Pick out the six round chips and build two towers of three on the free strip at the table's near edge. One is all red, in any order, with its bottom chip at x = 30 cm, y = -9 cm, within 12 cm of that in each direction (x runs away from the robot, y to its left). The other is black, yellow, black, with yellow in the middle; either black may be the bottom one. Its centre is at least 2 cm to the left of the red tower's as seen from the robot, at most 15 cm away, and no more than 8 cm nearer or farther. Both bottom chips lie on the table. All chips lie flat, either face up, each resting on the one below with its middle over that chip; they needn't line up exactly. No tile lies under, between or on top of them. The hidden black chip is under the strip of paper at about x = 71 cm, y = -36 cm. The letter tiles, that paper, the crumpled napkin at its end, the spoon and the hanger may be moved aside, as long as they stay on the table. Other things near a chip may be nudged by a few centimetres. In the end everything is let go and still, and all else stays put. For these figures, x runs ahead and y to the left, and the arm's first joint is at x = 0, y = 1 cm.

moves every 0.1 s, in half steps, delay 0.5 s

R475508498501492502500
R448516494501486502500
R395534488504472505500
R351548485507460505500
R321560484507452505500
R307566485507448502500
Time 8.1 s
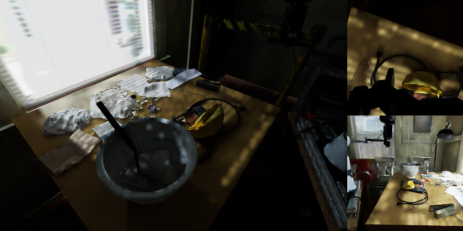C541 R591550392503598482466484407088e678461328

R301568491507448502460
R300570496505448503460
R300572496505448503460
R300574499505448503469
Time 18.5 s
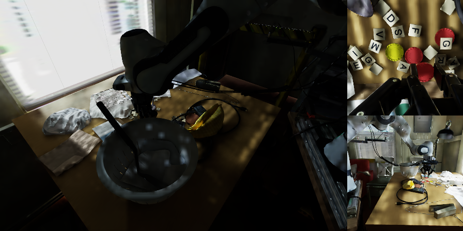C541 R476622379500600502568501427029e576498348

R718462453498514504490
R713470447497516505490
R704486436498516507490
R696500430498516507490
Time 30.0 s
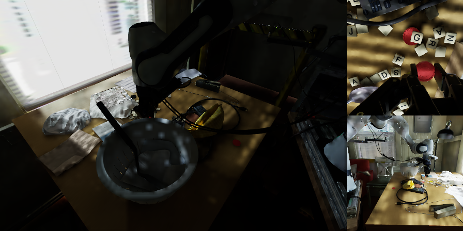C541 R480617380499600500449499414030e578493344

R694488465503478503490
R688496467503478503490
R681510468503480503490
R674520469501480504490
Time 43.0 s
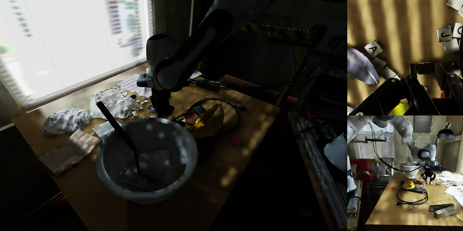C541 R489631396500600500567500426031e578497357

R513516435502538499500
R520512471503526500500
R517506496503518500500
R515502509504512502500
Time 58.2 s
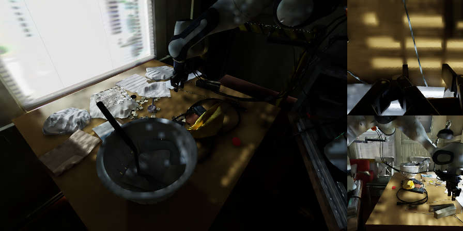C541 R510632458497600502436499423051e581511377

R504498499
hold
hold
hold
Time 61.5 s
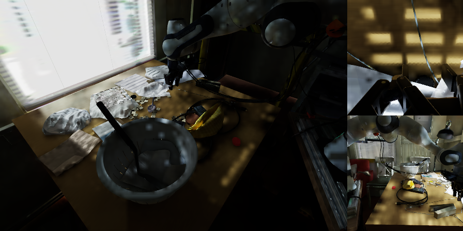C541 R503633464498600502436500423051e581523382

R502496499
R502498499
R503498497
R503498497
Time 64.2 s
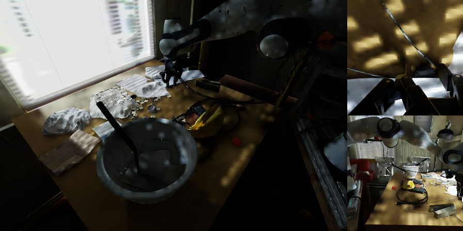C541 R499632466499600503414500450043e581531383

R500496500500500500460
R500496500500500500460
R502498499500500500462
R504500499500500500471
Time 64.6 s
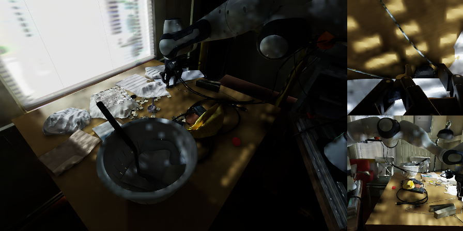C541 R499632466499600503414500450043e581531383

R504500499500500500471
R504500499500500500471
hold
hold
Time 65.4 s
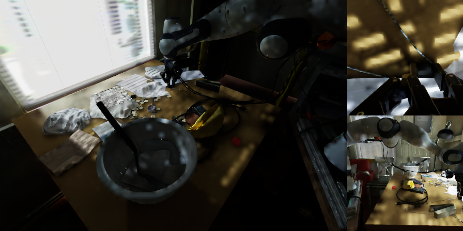C541 R499632466498600503414500449029e581531383

hold
hold
hold
hold
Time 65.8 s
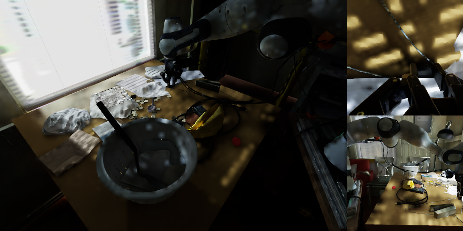C541 R499632466499600503414500449029e581530383

hold
hold
hold
hold
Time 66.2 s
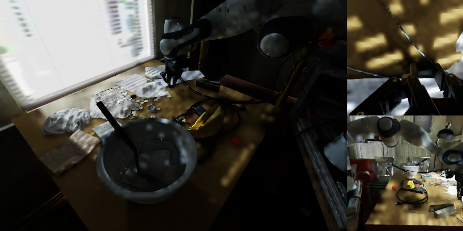C541 R500632466499600503414500450029e580530382

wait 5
R500496500
R504492499
R509482498
R513474497
R516458494
R518446493
R524422475499496498490
R528400459500492497490
R548398414500484497490
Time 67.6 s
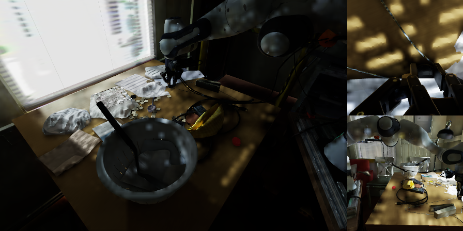C541 R500632466498600503414500450029e580528382

R568404374500476497490
R588424339499470496490
R616452311496468493490
R652494292493468485490
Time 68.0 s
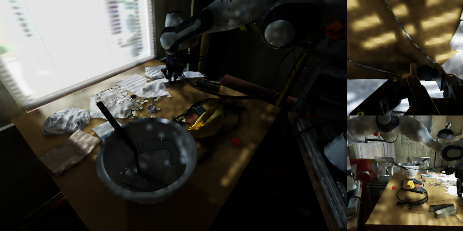C541 R501625465497600503414499449029e581520380

R684534284490468482490
R702562282491470479490
R701566288492470481490
R685556294494468484490
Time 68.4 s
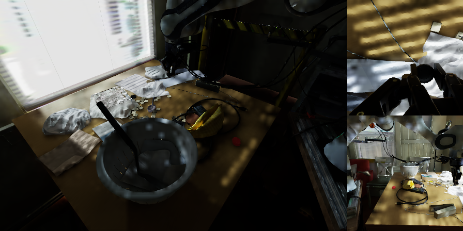C541 R498606453491599507422497438029e583499370

R654530306497466490490
R615502322499466498490
R590486333501466504490
R578488340502466506490
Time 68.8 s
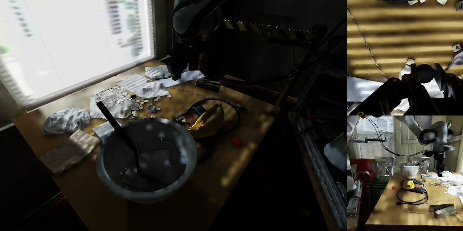C541 R509601426492600505434499425029e592479356

R575494345502468506490
R570508349502472506490
R564518351502474506490
R557536362502480506490
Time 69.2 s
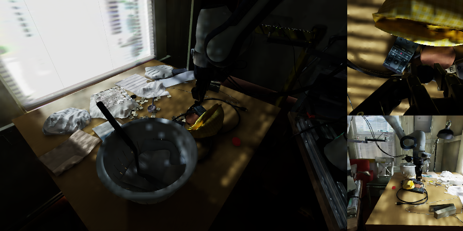C541 R532611396500600501447501415029e603467347

R551552370502482506490
R530562408502492506490
R512570439
R491566476
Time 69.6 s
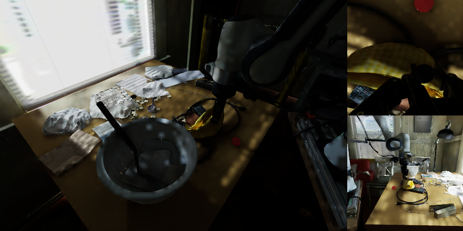C541 R545614370499600500465500406029e614461341

R477564501
R469548515
R464534522
R458522521
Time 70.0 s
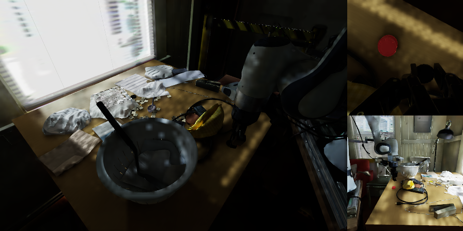C541 R556621349498600500477499403029e614461337

R456516518
R456512516
R457512514
R459510513
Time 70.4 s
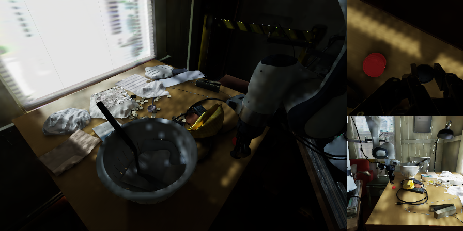C541 R559629345498600501476500403029e607464336

R459510513
R459510513
R457508514
R462508513
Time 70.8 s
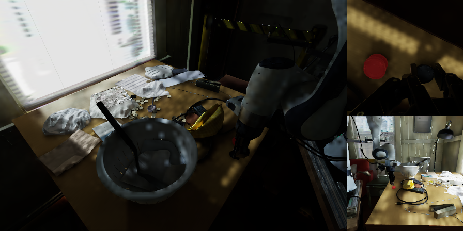C541 R559630346498600501476500403029e605465336

R472508510
R485506504
R494502499
hold
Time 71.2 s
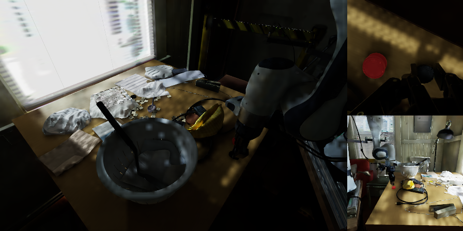C541 R558630346497600501475500403029e604465337

R503496497
R504494499
R504494499
R504494499
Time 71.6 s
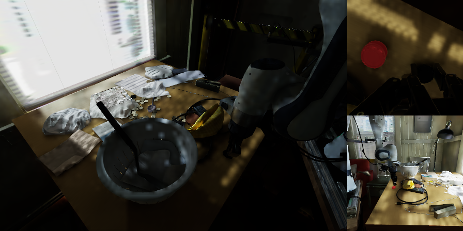C541 R554632348497600501474500403029e602467337

R504494499
R504494499
R504494499
R504494499
R504496499
R504498499
R504498499500498500514
R503498500500498500514
R502496499500498500514
R500494500500500500506
R498470501500498500500
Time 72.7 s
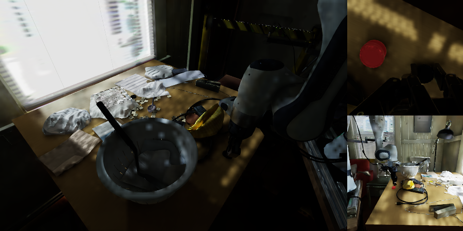C541 R553632347497600501474500403029e601467337

R494448502502496499500
R462418521500474497500
R429396533499454496500
R390398555499432496500
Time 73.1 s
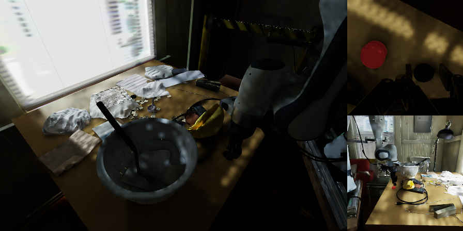C541 R554631347496600501474500403043e602467337

R359412574502418496500
R345440589503408495500
R336468596505404493500
R330494596505402491500
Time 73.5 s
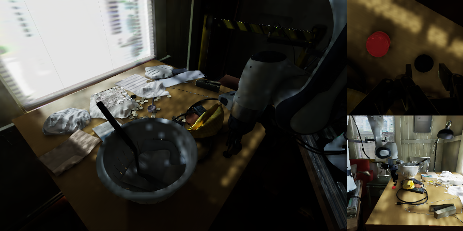C541 R551625349496600501481501402043e607464337

R324516595505402491500
R320536593507402489500
R318550593505402491500
R316562594505406491500
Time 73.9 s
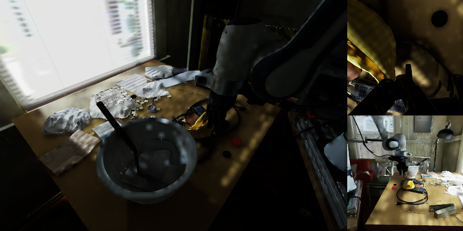C541 R532610357494600499520500402043e613461339

R315570593504408489500
R322586592504416489500
R327600588504422492500
R359612572502444493500
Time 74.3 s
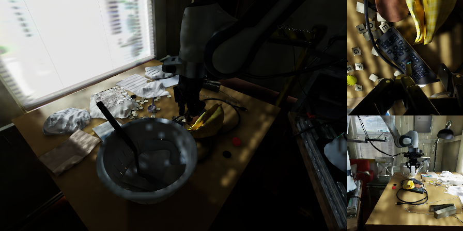C541 R510605370495600499564503423043e602468344

R389618557502464493500
R428608538502480493500
R453592525502490496500
R471566516502494496500
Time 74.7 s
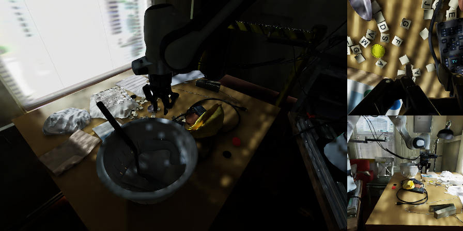C541 R486610381497600500592502460043e586484352

R483542511
R490528510
R495522509
R499522508
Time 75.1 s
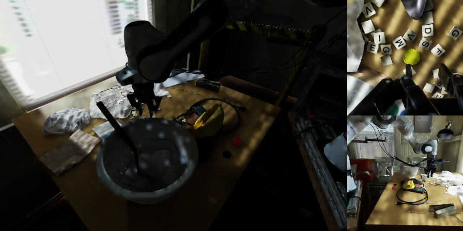C541 R472622388498600499598502478043e576502358

R501526507501500494500
R499526506
R498520504
R497510503
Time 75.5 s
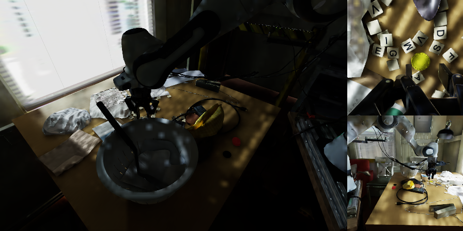C541 R469626389498600499598502479043e573507358

hold
R499494498
R500492497
R502494499
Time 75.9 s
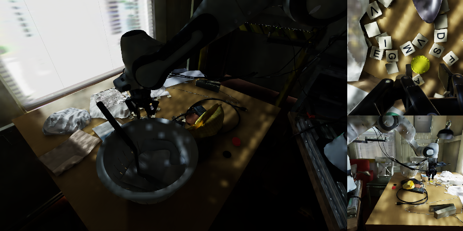C541 R470628390500600499598500480043e573509359

R504496499
R504498499
R504498499
R504498499
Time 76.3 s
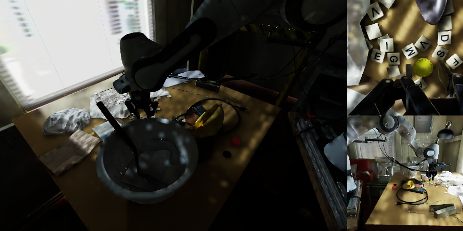C541 R469629390500600499598500480043e572512359

R504498499
R504498499
R503510497
R502522499
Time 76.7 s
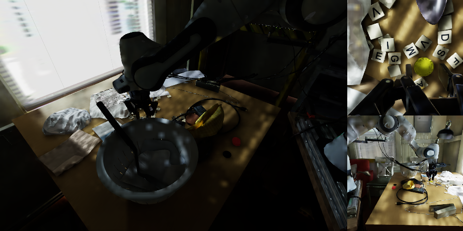C541 R469629390500600500598500480043e572512359

R502524499
R500528497
R499524498
R496518501
R493512501
R491510502
R491510502
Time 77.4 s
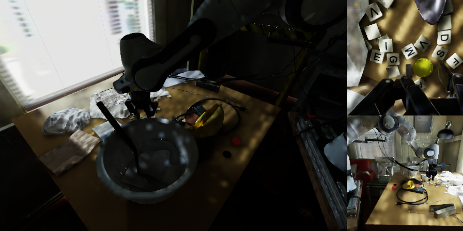C541 R469630390500600499598499479043e572512359

R491510502
R491508502
R491508502
R488504502
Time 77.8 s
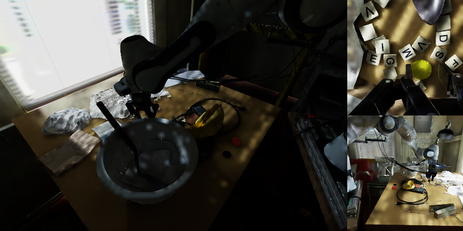C541 R470631390501600499598499479043e572513359

R490502503
R491502502
R496500501
hold
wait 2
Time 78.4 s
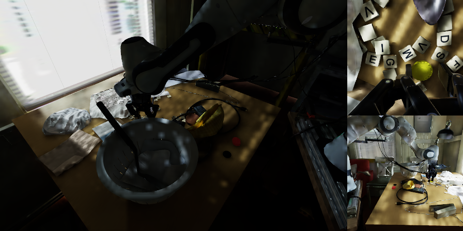C541 R470632390501600499598499479043e572513360

R502500499502500499460
R502500499502500499460
R503500500502500499461
R501500502500500500471
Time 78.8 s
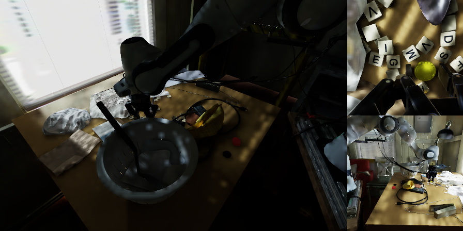C541 R469633390500600500598500479043e572514360

R503500503500500500471
R503500503500500500471
hold
hold
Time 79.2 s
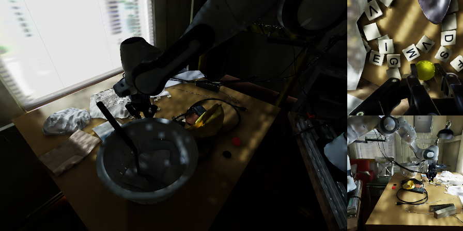C541 R469633390500600500598500480030e572514359

hold
R500488500
R500476500
R511438494500502500490
R521402488500506500490
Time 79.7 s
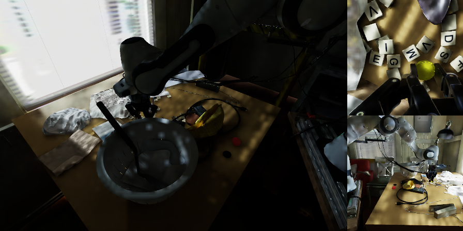C541 R469633390500600500598500480030e572514359

R564378468499518498490
R610368445499530496490
R657384423498540494490
R686404409496546495490
R707430399497548497490
R722452395497550497490
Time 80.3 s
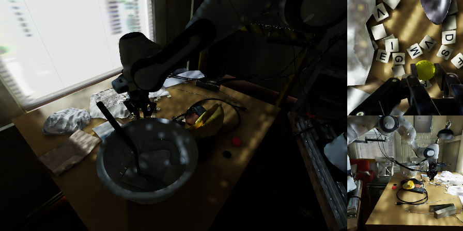C541 R467627390498600501597502478030e573510359

R729474394497552497490
R726482394496552498490
R717490399496552501490
R710494402497550503490
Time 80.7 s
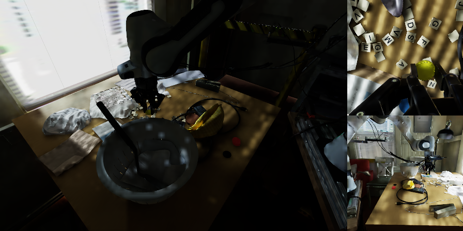C541 R480612383498600502592502460030e582490354

R701506404497550503490
R695518407497548503490
R679540412500542503490
R665558421500536503490
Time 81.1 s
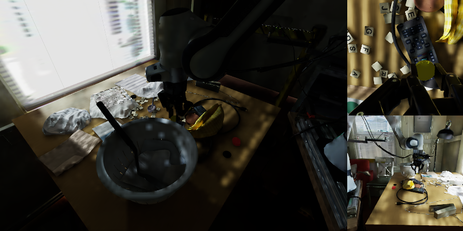C541 R506610370501600501579500439030e596473347

R625568441500524503490
R590570462500514503490
R550560482500508503490
R525554492
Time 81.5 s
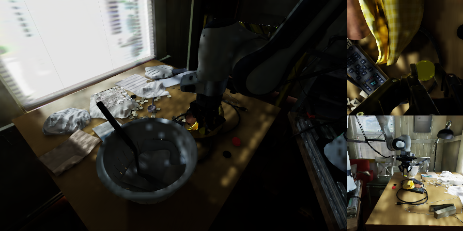C541 R532613357501600501562500421030e608464342

R510540497
R506528498
R503516497
R499510498
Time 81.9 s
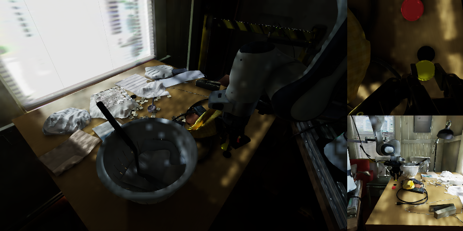C541 R549623348500600500552500414030e609463340

R497506497
R497504497
R497504497
R499504498
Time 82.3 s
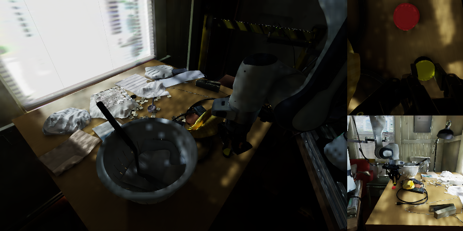C541 R552629348500600500551501414030e604466340

R499504498
R499504498
hold
hold
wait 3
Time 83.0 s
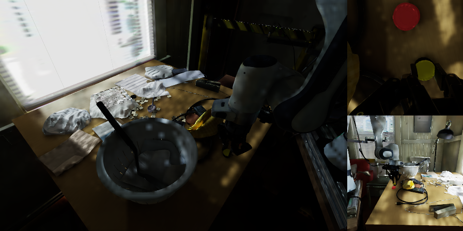C541 R552630348499600501551501414030e603466340

hold
hold
hold
hold
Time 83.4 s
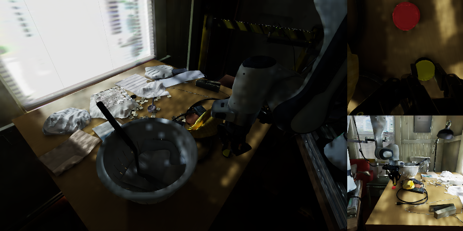C541 R552630348500600500550501414030e603467340

hold
hold
hold
R500502500
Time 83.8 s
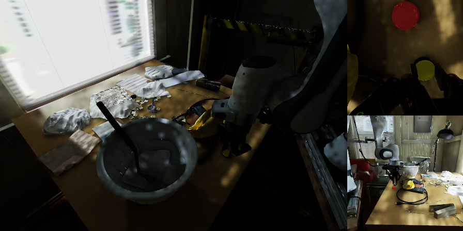C541 R552630348500600500550500413030e603467341

R500500500500498500514
R500500500500498500513
R500498500500498500513
R500496500500498500505
R498472504500500500500
R495448507
R462422536499512506500
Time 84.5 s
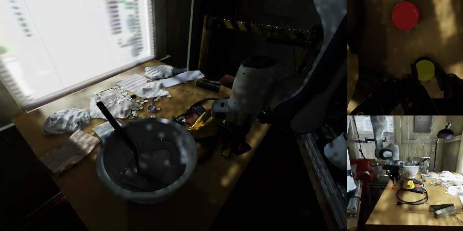C541 R551630348499600500550500413033e603467341

R436402563500522510500
R407402595499532514500
R393414612500538516500
R385436618498540517466
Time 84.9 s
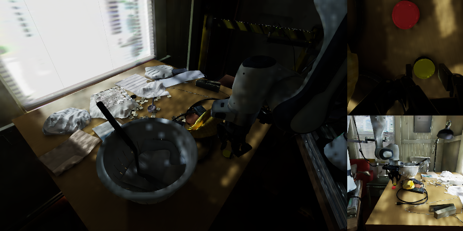C541 R551630348499600500550501413043e603466341

R380456619498542517466
R376474617498542517470
R371490617497542515481
R365502619497544515491
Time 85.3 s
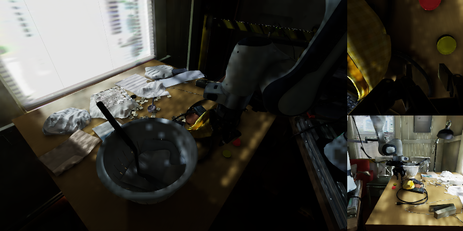C541 R540619357491600501540505408043e609463342

R360508620498544517500
R357514623498544520500
R353516624498544520500
R350520626499544521500
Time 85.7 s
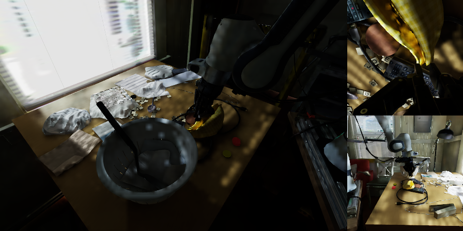C541 R522610375479598504519508402013e608465346

R347522629499544521500
R344526628501542523500
R344530628502542522500
R344536628502540522500
